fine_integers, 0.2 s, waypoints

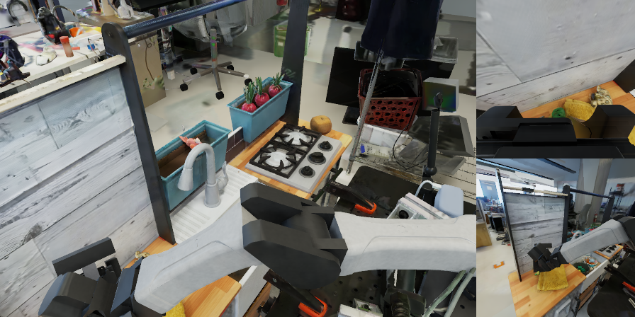R 551 336 150, 81 -17 -57, -26 -96 -9, 53. Camera 132 436 777, 47 -63 -61, -80 -60 0
55071,33571,15016,27101,-4259,14382,5270

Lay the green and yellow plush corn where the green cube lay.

55580,33106,14412,27226,-4007,14230,5348
